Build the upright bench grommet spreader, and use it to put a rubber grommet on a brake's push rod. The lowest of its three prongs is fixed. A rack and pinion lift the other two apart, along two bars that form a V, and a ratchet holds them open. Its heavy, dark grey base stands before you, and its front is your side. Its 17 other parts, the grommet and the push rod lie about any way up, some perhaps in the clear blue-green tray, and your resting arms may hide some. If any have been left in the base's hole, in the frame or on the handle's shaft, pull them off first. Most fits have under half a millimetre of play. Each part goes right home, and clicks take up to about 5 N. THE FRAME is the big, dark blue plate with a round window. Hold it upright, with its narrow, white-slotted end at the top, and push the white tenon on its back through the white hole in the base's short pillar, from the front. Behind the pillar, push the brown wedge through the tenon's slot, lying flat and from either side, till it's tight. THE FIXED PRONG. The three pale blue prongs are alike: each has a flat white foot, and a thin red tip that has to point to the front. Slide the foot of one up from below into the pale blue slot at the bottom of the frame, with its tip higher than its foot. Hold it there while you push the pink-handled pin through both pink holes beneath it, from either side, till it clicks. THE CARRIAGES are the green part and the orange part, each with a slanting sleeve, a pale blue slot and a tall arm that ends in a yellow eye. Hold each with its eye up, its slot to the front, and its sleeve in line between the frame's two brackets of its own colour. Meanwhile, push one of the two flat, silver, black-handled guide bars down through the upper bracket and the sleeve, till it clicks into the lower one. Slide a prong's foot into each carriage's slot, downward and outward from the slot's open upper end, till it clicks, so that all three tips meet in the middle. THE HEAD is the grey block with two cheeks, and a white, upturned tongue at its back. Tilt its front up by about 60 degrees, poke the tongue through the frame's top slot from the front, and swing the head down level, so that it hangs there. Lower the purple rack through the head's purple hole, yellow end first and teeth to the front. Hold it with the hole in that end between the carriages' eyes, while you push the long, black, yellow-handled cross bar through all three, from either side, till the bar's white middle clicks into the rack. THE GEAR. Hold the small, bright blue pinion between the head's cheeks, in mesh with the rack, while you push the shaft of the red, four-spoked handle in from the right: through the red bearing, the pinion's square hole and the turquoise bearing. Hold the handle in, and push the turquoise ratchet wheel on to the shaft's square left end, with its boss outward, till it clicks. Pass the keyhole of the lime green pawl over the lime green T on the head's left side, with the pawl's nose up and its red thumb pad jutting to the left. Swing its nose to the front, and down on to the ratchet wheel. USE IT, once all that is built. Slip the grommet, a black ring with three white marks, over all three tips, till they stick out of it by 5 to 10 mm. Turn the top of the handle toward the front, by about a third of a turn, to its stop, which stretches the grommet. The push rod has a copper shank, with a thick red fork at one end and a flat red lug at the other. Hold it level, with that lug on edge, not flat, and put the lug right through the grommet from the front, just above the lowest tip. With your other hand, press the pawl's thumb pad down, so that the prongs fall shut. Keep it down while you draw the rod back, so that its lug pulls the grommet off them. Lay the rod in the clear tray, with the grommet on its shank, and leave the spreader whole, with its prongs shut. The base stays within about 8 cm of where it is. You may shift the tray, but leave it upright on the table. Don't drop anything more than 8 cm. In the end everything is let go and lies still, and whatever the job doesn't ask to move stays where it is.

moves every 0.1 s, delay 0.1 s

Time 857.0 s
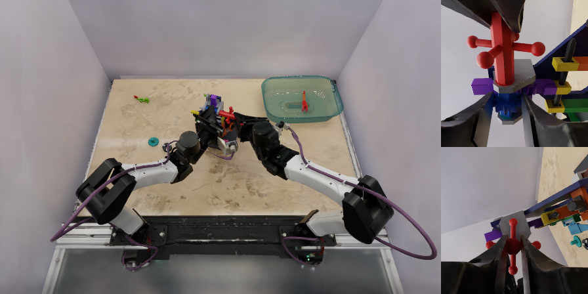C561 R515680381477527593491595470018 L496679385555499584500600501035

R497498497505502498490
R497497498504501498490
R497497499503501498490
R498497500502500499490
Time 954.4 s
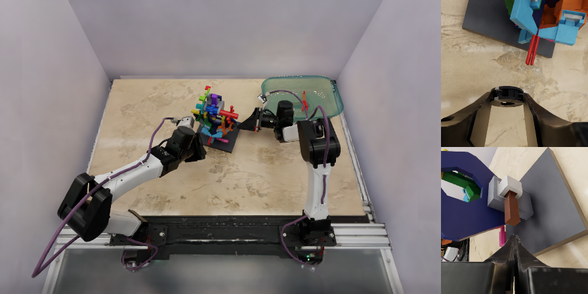C561 R519722399405513527526581552000 L482717364531568566593464494039

L515492508521499492490
L514491508521499491490
L512489506522499490490
L511487505522498489490
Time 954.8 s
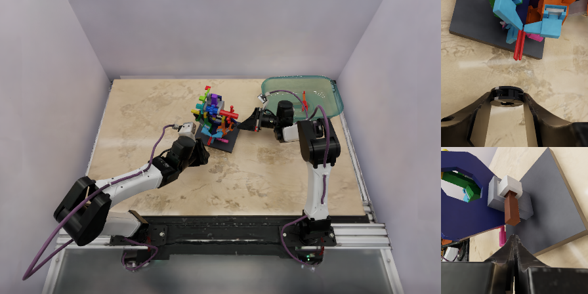C561 R519722399405513527526581552000 L485717362536557574591460487039

L510485505523498489490
L509483504523498488490
L506482506523498488490
L504482507522497488490
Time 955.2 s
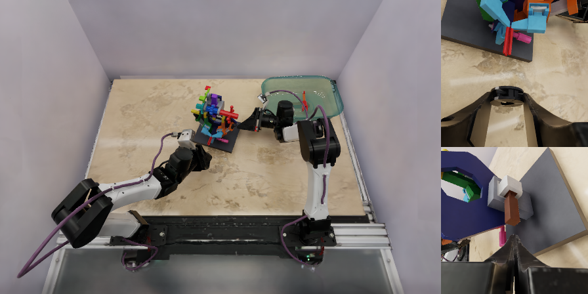C561 R519722399405513527526581552000 L487717360541544580587455480039

L503485514518497490490
L503490518515497492490
L501496520511498495490
L499498516509498496490
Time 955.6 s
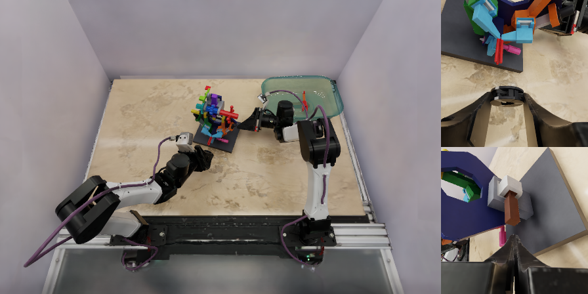C561 R519722399405513527526581552000 L489715362544530585584451474039

L497498514507498497490
L498498511506499497490
L498501510505499498490
L498502510504499499490
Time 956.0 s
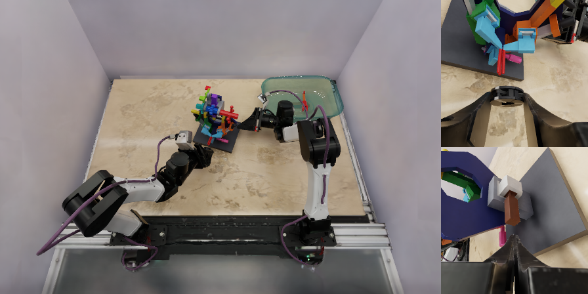C561 R519722399405513527526581552000 L489715365543527586583450474039

L499502509504499499490
L499501509504500499490
L500500510505500499490
L500499511505500499490
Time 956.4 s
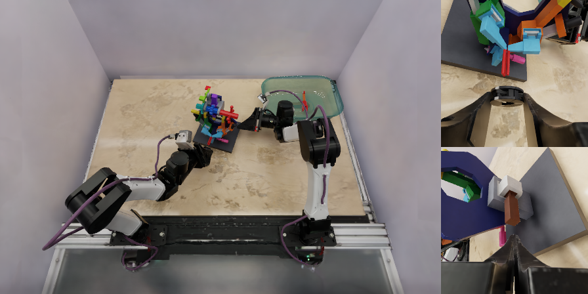C561 R519722399405513527526581552000 L488716366543528586583451475039

L501498510505499498490
L501496509505499498490
L502494508506499498490
L502493508506499498490
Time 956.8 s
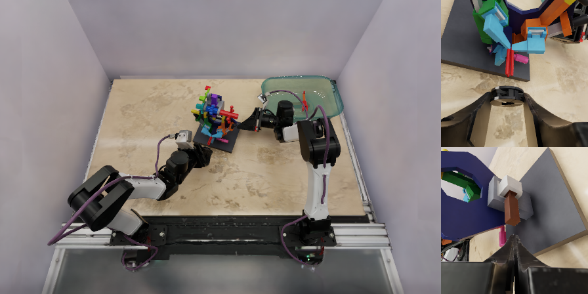C561 R519722399405513527526581552000 L488718367542529586584451475039

L502493508506499498490
L502494508505500498490
L502494507505500498490
L501490506505500497490
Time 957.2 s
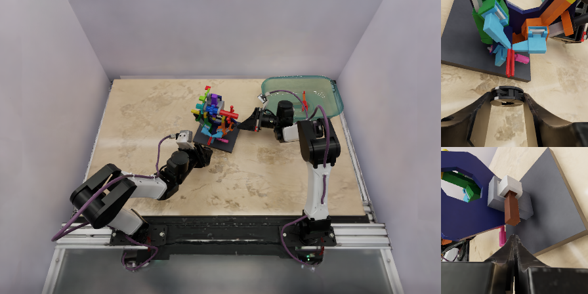C561 R519722399405513527526581552000 L488719367542528586584452474039

L502489505505500497490
L502490503504500497490
L501494502
hold
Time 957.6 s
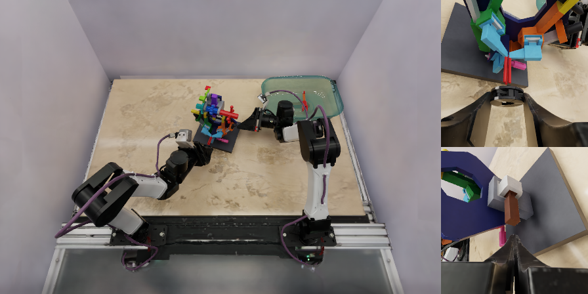C561 R519722399405513527526581552000 L488716369543523587583451472039

hold
L499503499
L499504499
L499503499
L499503499
L499503499
L499502499
L499502499
L499502499
L500502500
L500502501
L500502502
L500502503
L501502503
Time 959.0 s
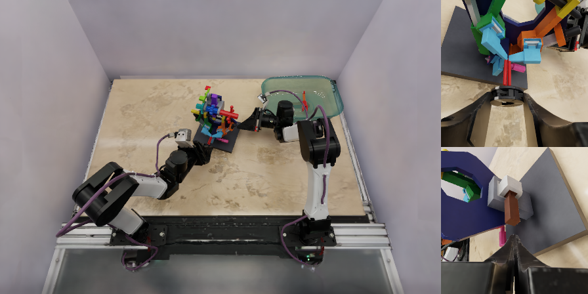C561 R519722399405513527526581552000 L488716369543523588583451473039

L502500504
L503499504
L503497505
L504495506
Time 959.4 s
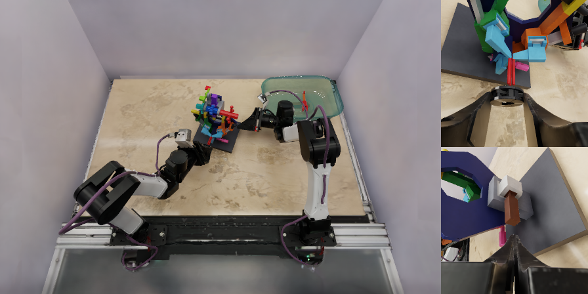C561 R519722399405513527526581552000 L487717370542524587583451473039

L504494507
L505494507
L505495506
L504496505
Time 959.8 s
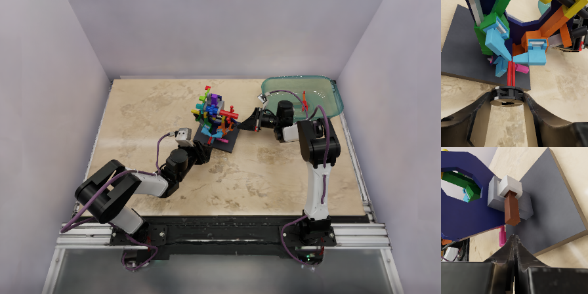C561 R519722399405513527526581552000 L488717371542524587583451473039

L503496504
L503496504
L503496504
L504495503
L503496503
L502498501
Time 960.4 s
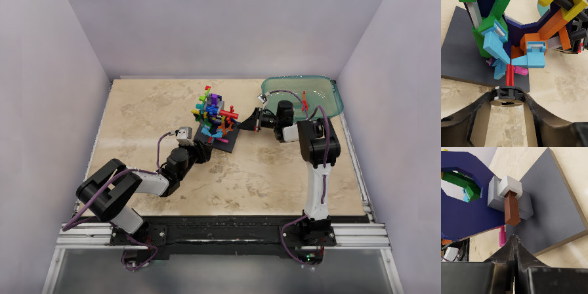C561 R519722399405513527526581552000 L488716372543523587583451473039

L501500500
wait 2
L501500501
L501500503
L502500504
L502501505
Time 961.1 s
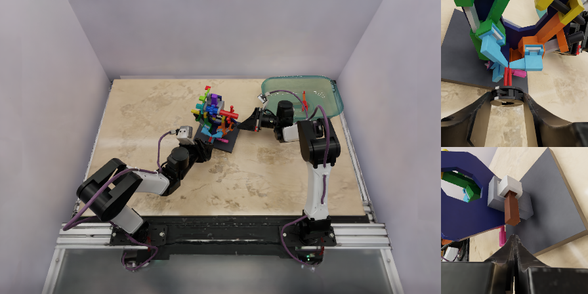C561 R519722399405513527526581552000 L489716372543523587582451473039

L501501505
L501501506
L501500506
L501500506
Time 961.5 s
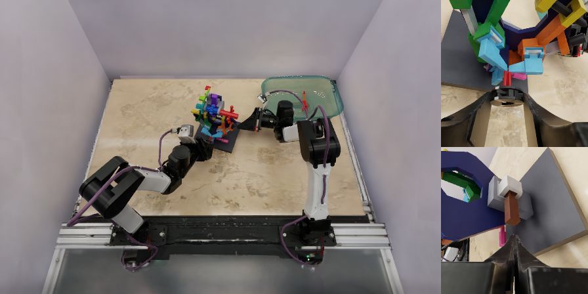C561 R519722399405513527526581552000 L490716374543523587583451473039

L500500506
L500499506
L500500504
hold
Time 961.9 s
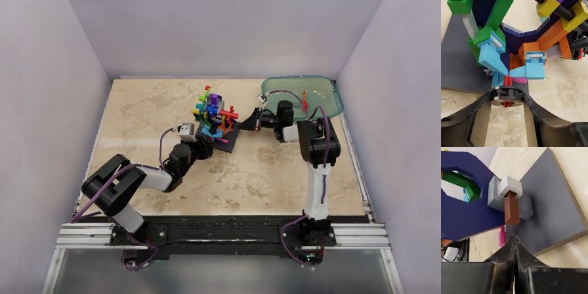C561 R519722399405513527526581552000 L490716376543523587583451473039

hold
hold
hold
hold
L500500501
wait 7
L500500501
hold
hold
hold
hold
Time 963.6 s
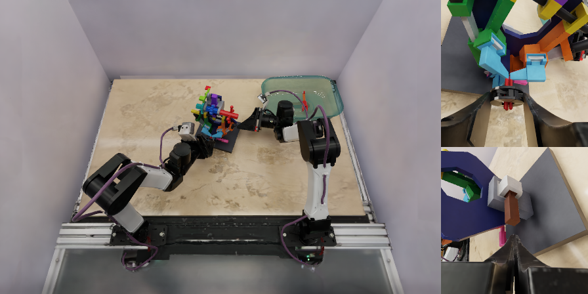C561 R519722399405513527526581552000 L490717376543523587583451473039

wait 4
L500499500500499501514
L500499500500499501512
L500499500500500501511
hold
hold
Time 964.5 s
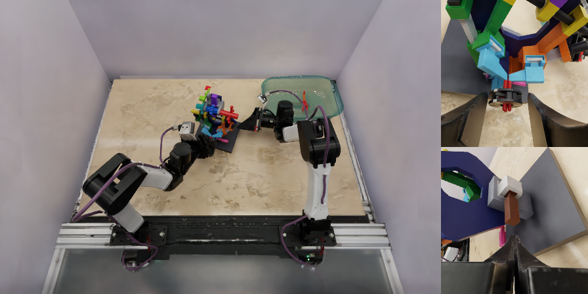C561 R519722399405513527526581552000 L490716377543523587583451472050

hold
hold
L498498495
L496496492
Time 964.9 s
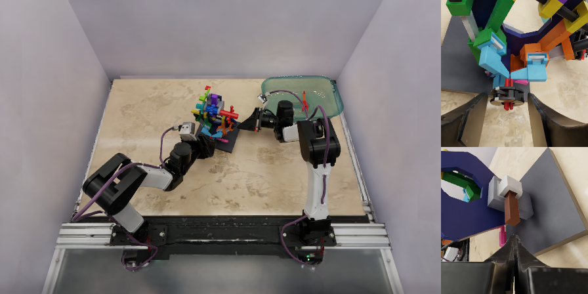C561 R519722399405513527526581552000 L490717376543524587583452473050

L495495489
L494497490
L493503488
L493508486
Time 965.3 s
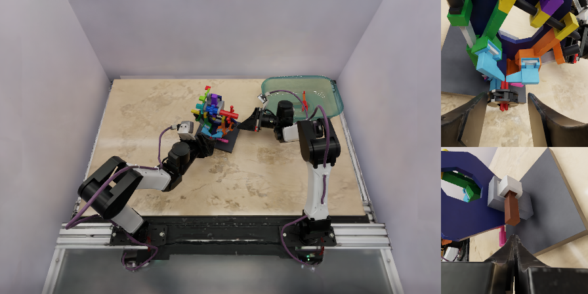C561 R519722399405513527526581552000 L490713376543521588582451472050

L493508484
L493506483
L495505485
L495507488
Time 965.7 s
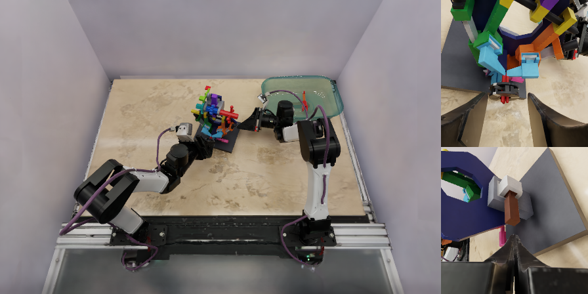C561 R519722399405513527526581552000 L489713374543522587582451471050

L495509491
L495510492
L495510492
L496509492
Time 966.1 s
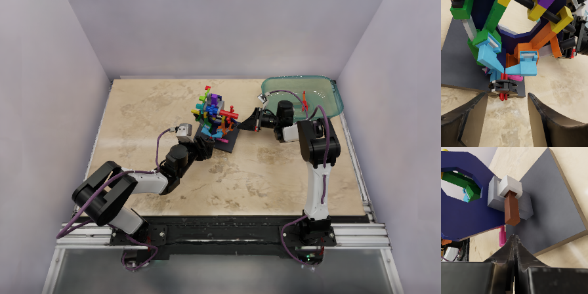C561 R519722399405513527526581552000 L489713373543522587582451471050

L497507493
L499502497
hold
hold
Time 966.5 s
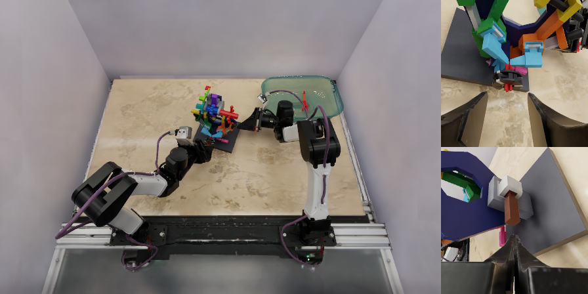C561 R519722399405513527526581552000 L488715371543524587583452473050

hold
hold
R508499498 L496495490
R516498495 L491492480
R521488489500500500514 L490485476500503501500
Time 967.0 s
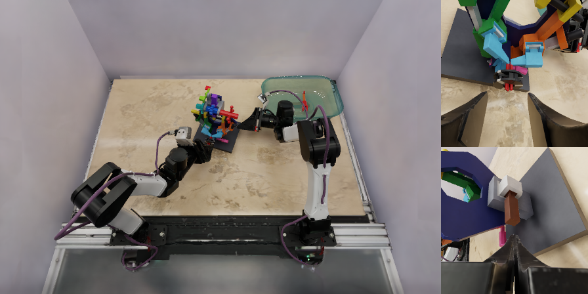C561 R520722399405513527526582552000 L487715370542524587583452473050

R525479482499501500507 L493481478500505503500
R518464476499501501516 L497484486498506506500
R508451474501500502508 L501492489496508509500
R501449474502499503509 L505497493495510511500
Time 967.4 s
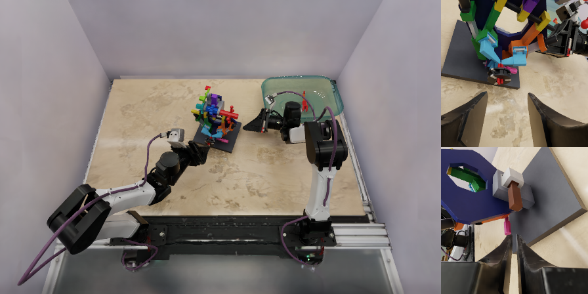C561 R526718395405514529527583549012 L484705364544519588582452469050

R497448470498500505515 L507487497497512512500
R494448466494501506514 L506475499499513511500
R491444465491501508513 L504466498501515511500
R487438467491502509500 L502463498501515511500
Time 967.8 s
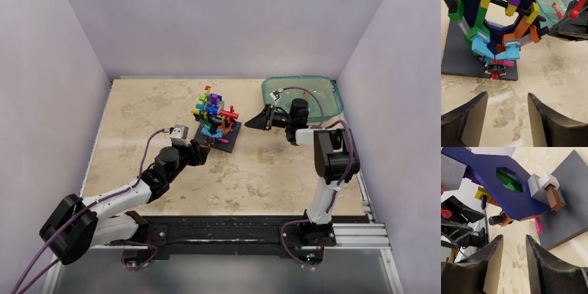C561 R526702388405510530524584548031 L485701362550525583583458463050

R485442472490502510500 L501465495501516512500
R485450476489502510500 L501467493500517513500
R485463485489502509500 L500466491501519514500
R483472491490502507500 L499463491502520514500
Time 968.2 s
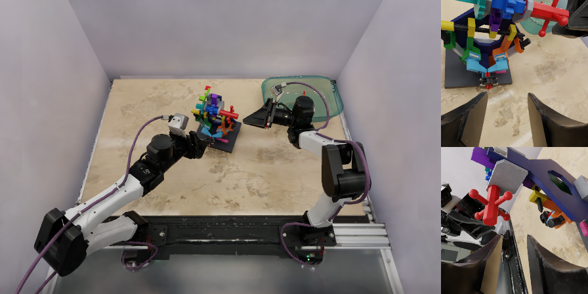C561 R522684380404503529516589542033 L485688362557526578581466452050

R487483494493502505500 L499459493503521514492
R492488497497502503500 L500458494504521514492
R497489499500503502500 L501470495503518511494
R499490499502503501500 L503475502504518512494
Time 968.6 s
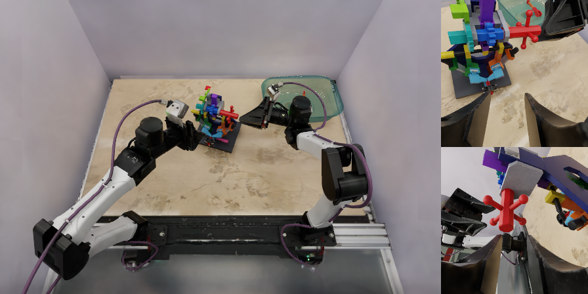C561 R519681379404502529512593533033 L484672362566527570575477439043

R499490499503502501500 L504479509504519513494
R499491498504502501500 L504481512503516511500
R498493498503501501500 L506478518506516509494
R498496498 L507480520506516508494
